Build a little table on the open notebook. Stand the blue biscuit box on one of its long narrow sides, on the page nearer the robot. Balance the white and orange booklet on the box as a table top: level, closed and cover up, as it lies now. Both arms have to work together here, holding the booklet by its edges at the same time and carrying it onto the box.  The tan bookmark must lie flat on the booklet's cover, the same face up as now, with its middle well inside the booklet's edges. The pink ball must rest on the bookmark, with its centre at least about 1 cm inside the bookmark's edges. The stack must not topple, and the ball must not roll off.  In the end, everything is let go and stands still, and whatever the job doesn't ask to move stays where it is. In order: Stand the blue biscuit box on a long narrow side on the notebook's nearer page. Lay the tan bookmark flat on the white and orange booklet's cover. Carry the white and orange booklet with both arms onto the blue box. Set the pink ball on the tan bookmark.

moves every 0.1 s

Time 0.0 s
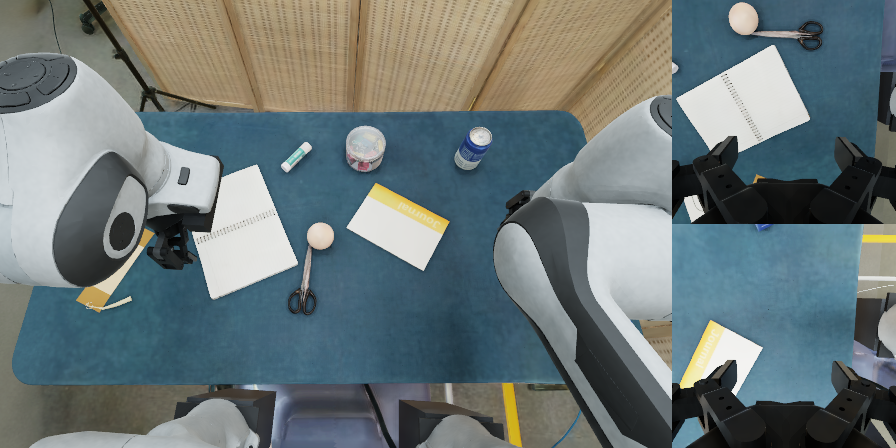C568 R571641289501600497497497400085e565553173 L448636298501600503494503400085e439554178

R506503500500502500500 L495504501500498500500
R512506500500505500500 L489508501500495500500
R523511500500508500491 L480515502500491500500
R528514500500510500491 L475519503500489500500
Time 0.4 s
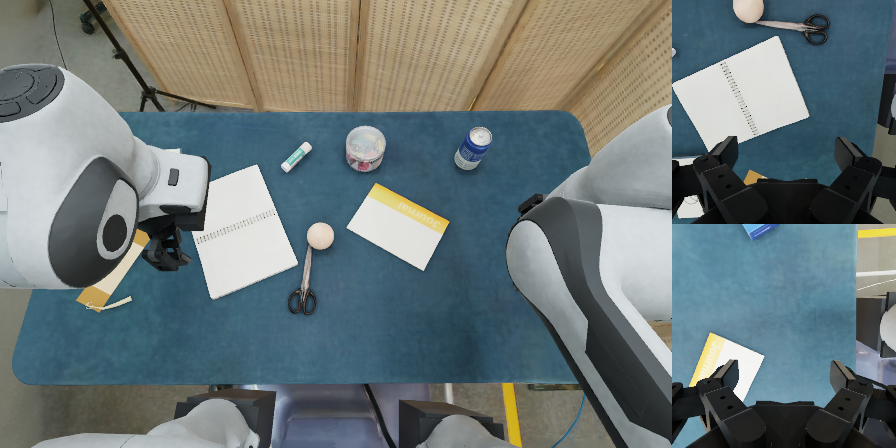C568 R577644288501600497487497401079e564552174 L442640298501600503504502400085e441554179

R531515500501510500487 L473520504500489500500
R531514500501510499493 L473520504500489500500
R530514499500511499489 L474519504499488501500
R530515499500511499494 L473520503499488501500
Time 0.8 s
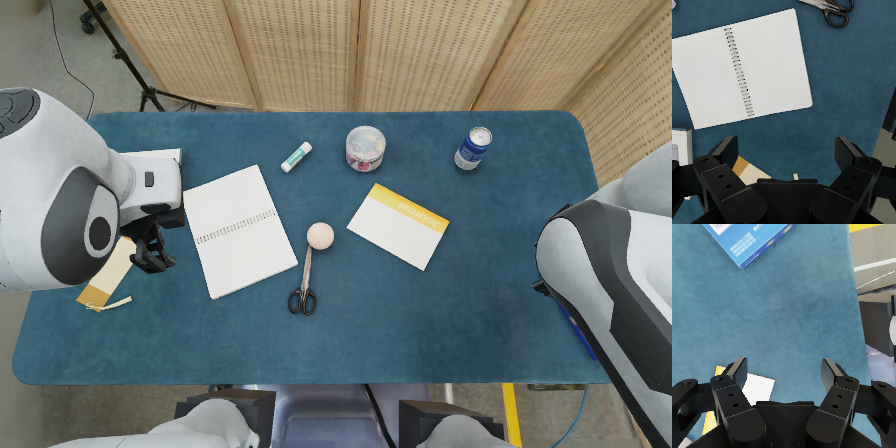C568 R590650288500600497471497404065e563551178 L431648299501600502521502402085e443551183

R530515501501510500490 L474520504500488500500
R531515500501510500494 L473520504500488500500
R531515499500511500489 L473520503500489500500
R531514500500511499493 L473519504500489501500
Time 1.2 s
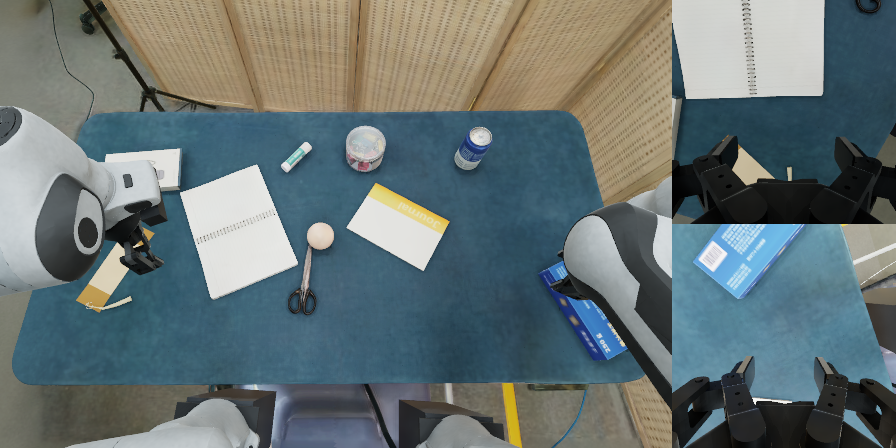C568 R602656287500600498456498410052e563549184 L420656300501600502538501408085e444549191

R530514501500510499489 L473519504500488501500
R530514501500510499494 L473520503499488501500
R531514500500511500490 L474520503499489500500
R532514500500511500494 L473519504500489500500
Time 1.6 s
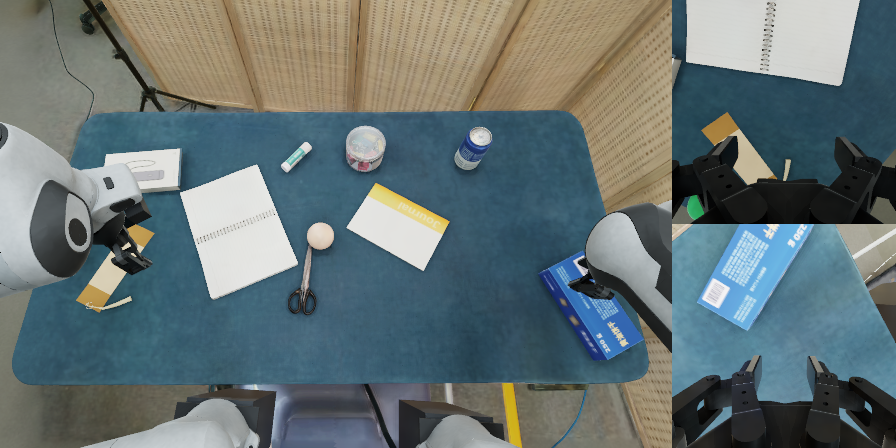C568 R615662287500600498442498418040e565547192 L409664301500600501554501416085e442546201

R531514500500510500489 L473519504500488500500
R528513500500509499494 L475518503500489500500
R518508501501506499500 L484512503499494500500
R514506500500505500494 L488508503500495501500
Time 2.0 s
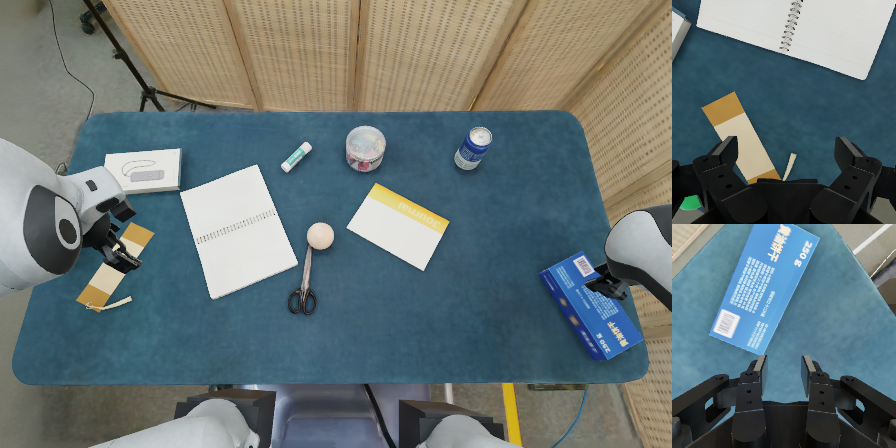C568 R624666287500600499433499426030e569546200 L401670302500600501565500424085e440545209

R513506500500505500493 L489507502500494501500
R515507500500505500495 L487510501500495500500
R512506502501504500500 L489509501499496500500
R508504501500503500500 L492505503500497500500
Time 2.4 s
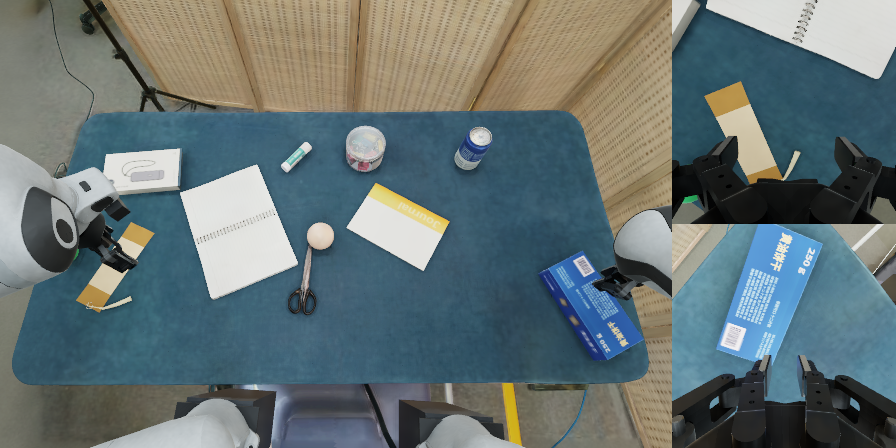C568 R629668287500600499428499430025e571545203 L396673303500600501570500428085e438545214

R508504501500503500500 L494504502500497500500
R508504501 L494505501500497500500
R508503500500502500500 L494506501500497500500
R507503500500502500500 L494505502
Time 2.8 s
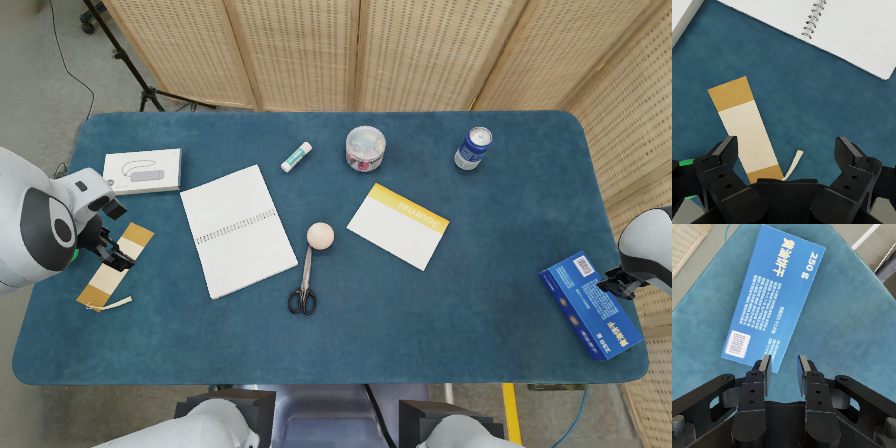C568 R632669286500600499426499433025e572545205 L394675303500600501573501431085e437545216

R506503501 L495504501500498500500
R503502501 L497502501
hold
hold
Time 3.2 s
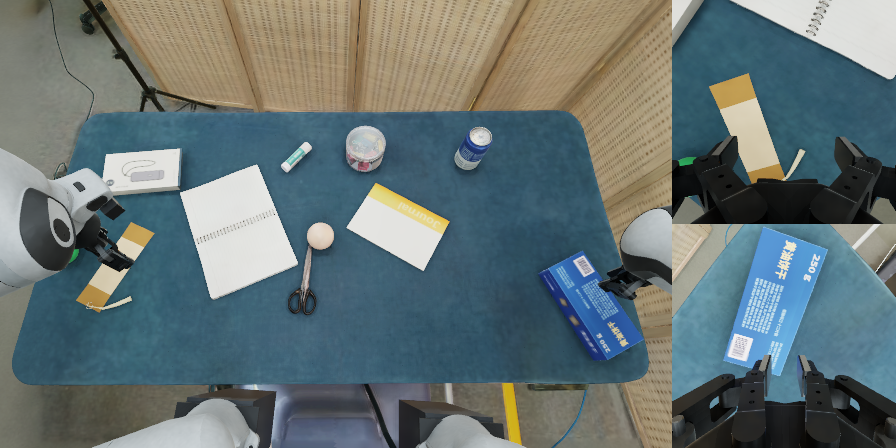C568 R633670287500600499426499433025e572545207 L393676303500600501574501432085e437545217

hold
R506503500500503500494 L494504501500497500500
R512506500500506500494 L488508501500495500500
R522511499500509500490 L478515501500491500500
R527514500500511500494 L474519502500489500500
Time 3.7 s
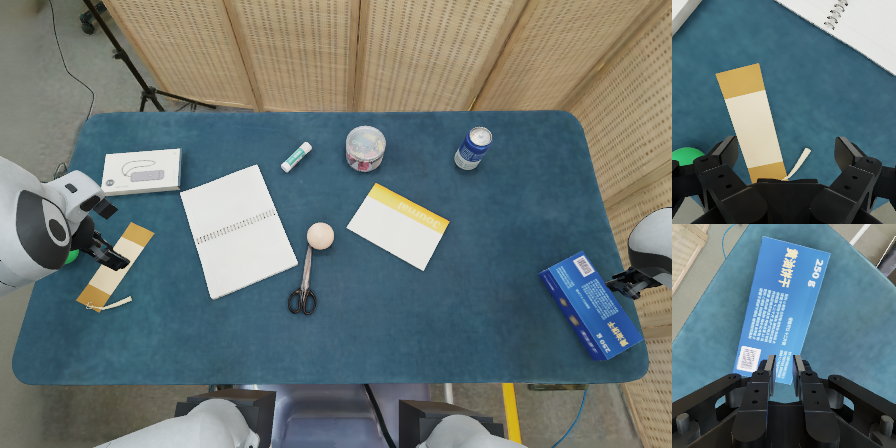C568 R639673286500600499419499441014e575546211 L387680303500600501580501440085e434546223

R530515500501512500490 L472521503499488500500
R530515500501513500494 L473521503499488500500
R526518500500511500491 L476522503500490500500
R521520500500509500495 L481523502500492500500
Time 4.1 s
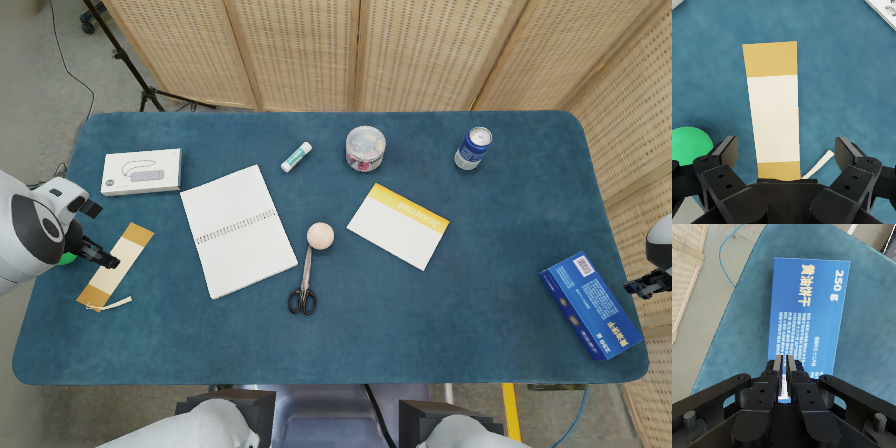C568 R651680286499600500410499456003e581547220 L376689304500600500589500454085e428549234

R512515502500505500500 L489517501500496500500
R507513501500503499500 L494514502500498500500
R504511500 L496513501
R505514500500502500500 L496515500500499500500
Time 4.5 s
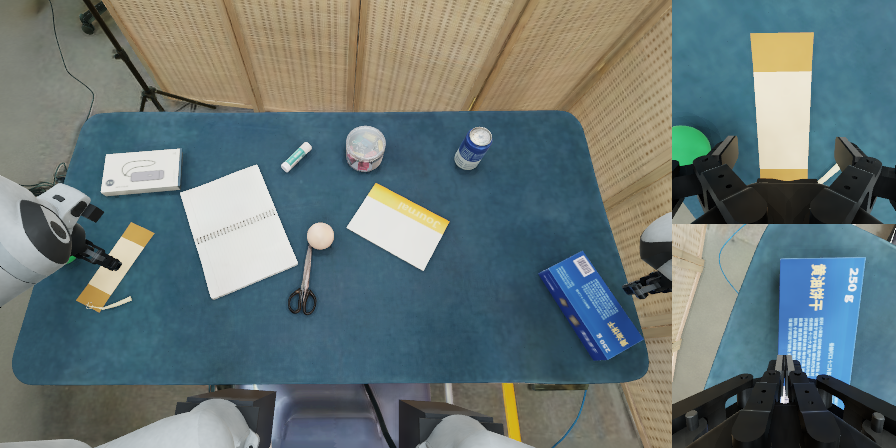C568 R654685286500600500408500461002e584549226 L373696304500600499591500457085e425551241

R504513500 L496513501500498500500
R504509501 L498508501
R502507501 L499506501
R500507501 L499507501
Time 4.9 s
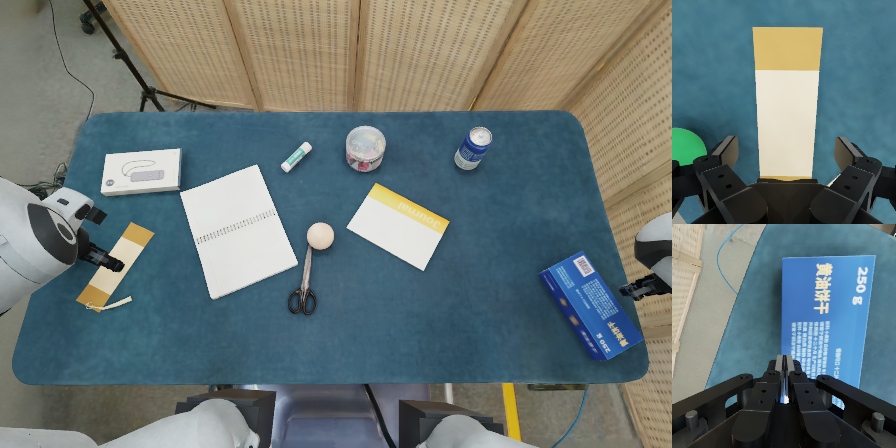C568 R655689286500600500408500461002e586551229 L373700304500600499591500459085e424553245

R500507501 L499508501
R500507501 L499508500
R501507500 L500506500
R501504500 L500503500
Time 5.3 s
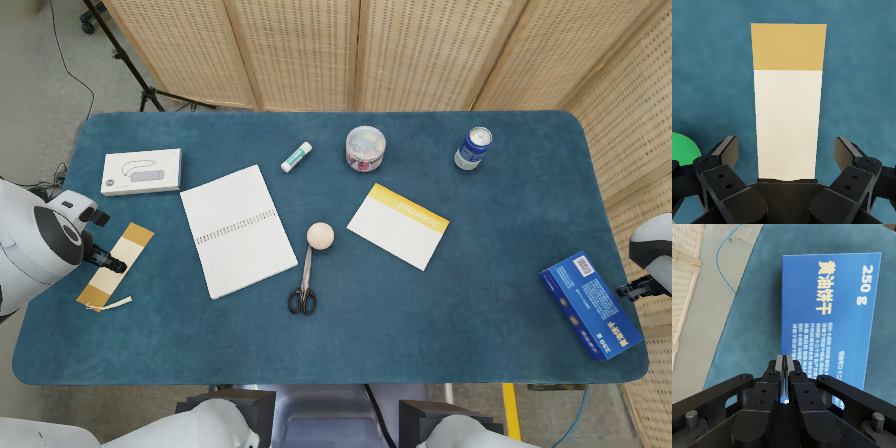C568 R655691286500600500408500461002e587551231 L372702304500600499591500459085e423554247

L500500501
hold
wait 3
R500505500
R500509500
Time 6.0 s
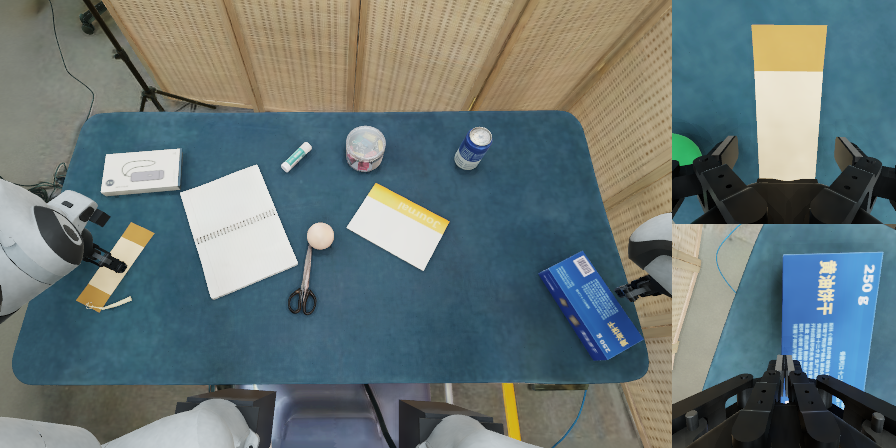C568 R655692286500600500408499461002e587552232 L372702304500600499591500459085e422554247

R500513500
R500512500
R500508500
R500506500
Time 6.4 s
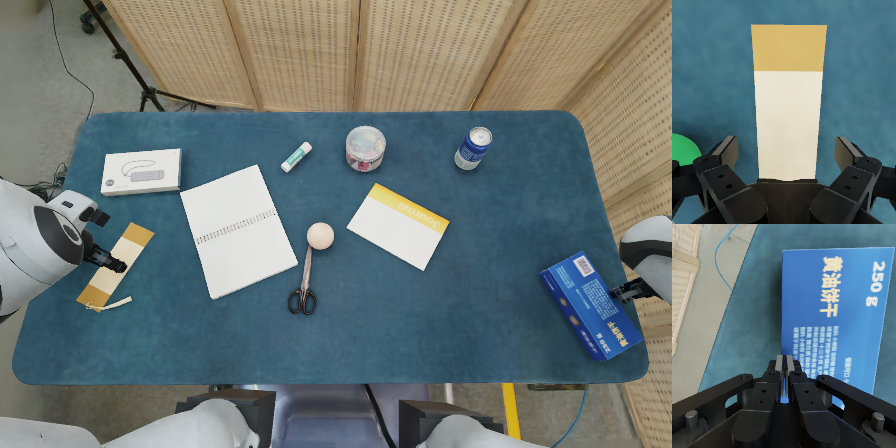C568 R655696286500600500408500461002e589553234 L372702304500600499591500459085e422554247

R500505500
R500505500
R499505499
R499505498
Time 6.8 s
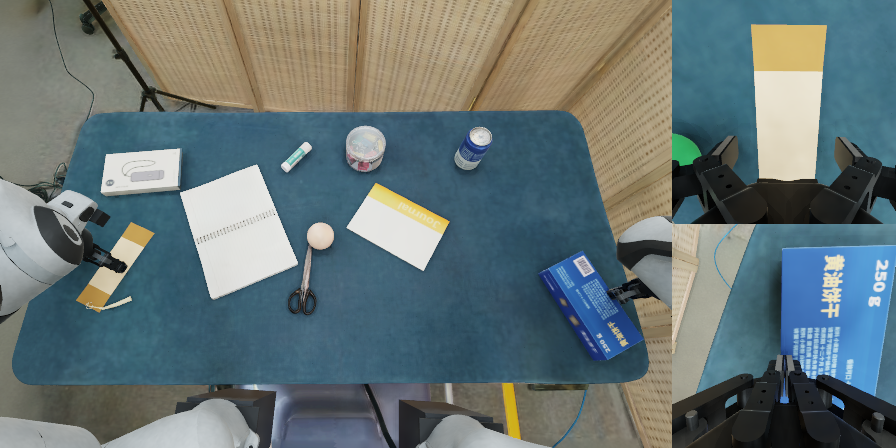C568 R655697286500600500408500461002e589553235 L372702304500600499591500459085e422554247

R498506498
R498507497
R500505498
R502504499
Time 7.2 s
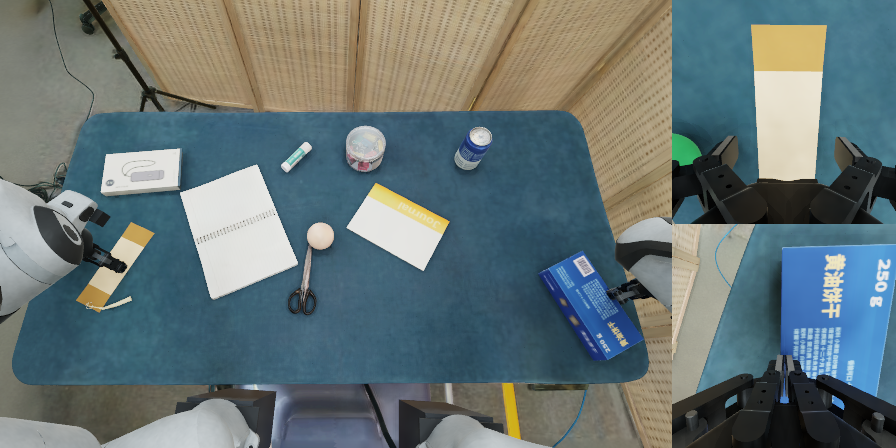C568 R655698286500600500408500461002e590554236 L372702304500600499591500459085e423554247

R504504500499500502498
R507504501498500503498
R509505502498500504498
R510506502497500504498
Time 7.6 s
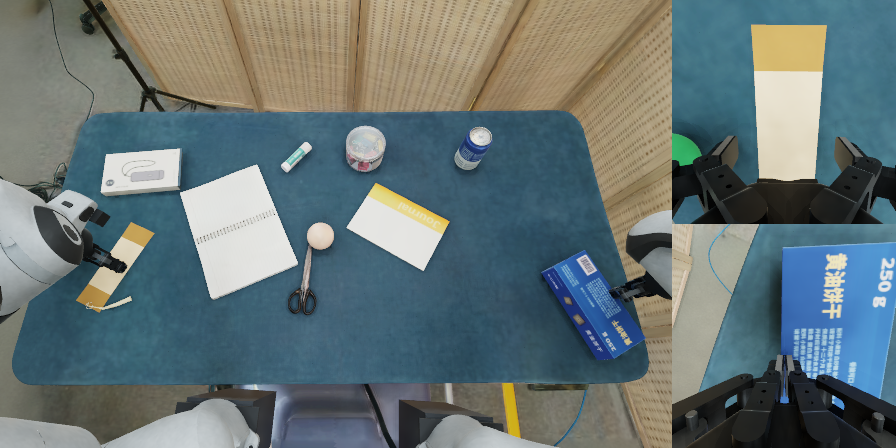C568 R657698286495600498408495461002e591555237 L372702304500600499591500459085e423554247

R510507503497500505498
R510508503497500506498
R509510503497500507498
R507512502496500507498
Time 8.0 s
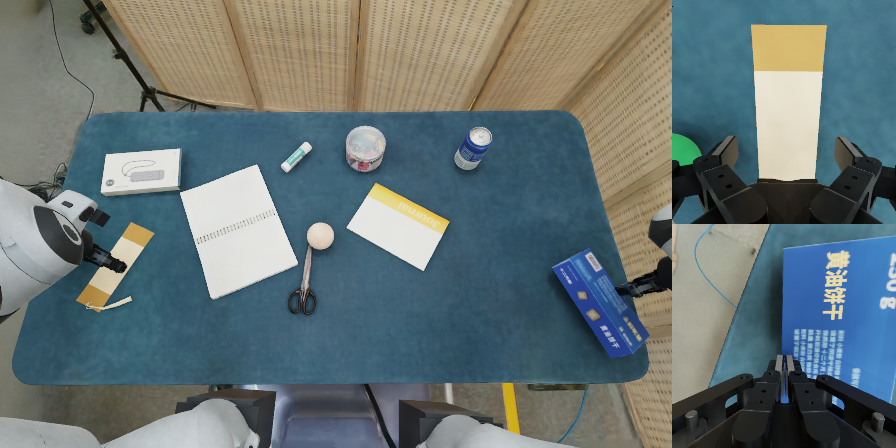C568 R661698288487599495409486462002e595558241 L372702304500600499591500459085e423554247

R506512502496500506498
R505513502497500506498
R502513500497500506498
R499513499497500506498
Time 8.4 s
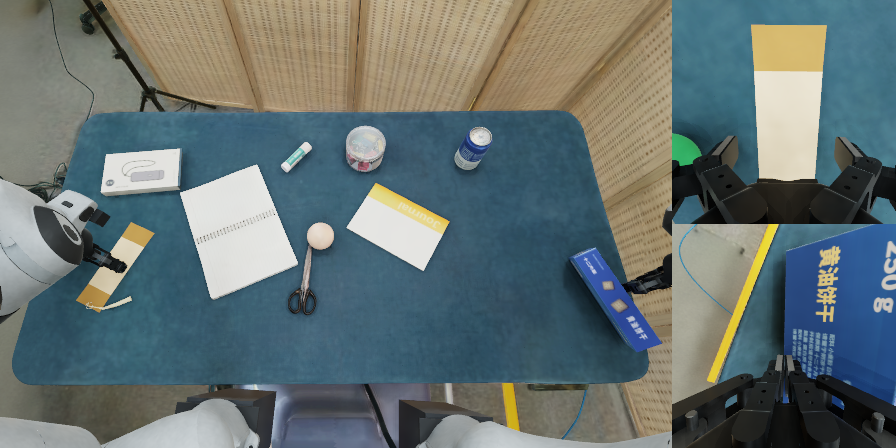C568 R663702289479597491410477463002e600563245 L372702304500600499591500459085e423554247

R499510500497500505498
R502505502498500505498
R502504501498500505498
R503505501498500504498
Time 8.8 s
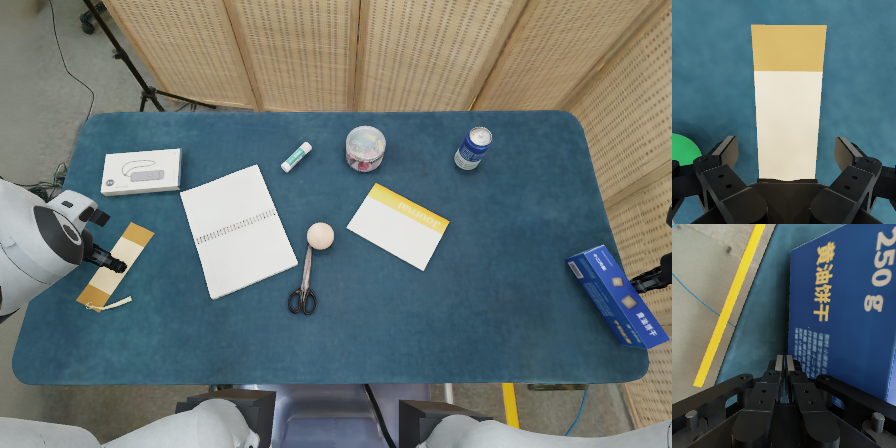C568 R663704289472595488412470463002e603566248 L372702304500600499591500459085e423554247

R503505502498500503498
R504504503498500504498
R506504503499500503498
R508504503
